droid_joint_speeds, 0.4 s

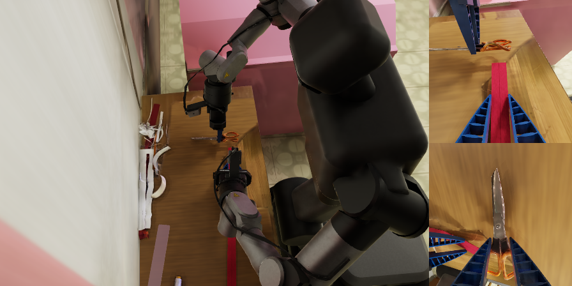R joints -19 -72 42 -109 104 -55 126, 263 -243 45, 3 34 -94, -8 -94 -34, 29. L joints -40 27 -74 -82 -78 -25 -14, 228 -134 24, -8 -84 -53, -100 9 0, 25. Camera 340 468 1214, -4 -51 -86, -100 8 0

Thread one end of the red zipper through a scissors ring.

[-0.04, 0.08, 0.04, -0.02, 0.10, -0.03, 0.10, 1.00, 0.11, 0.05, 0.11, 0.01, 0.10, -0.09, 0.22, 0.79]
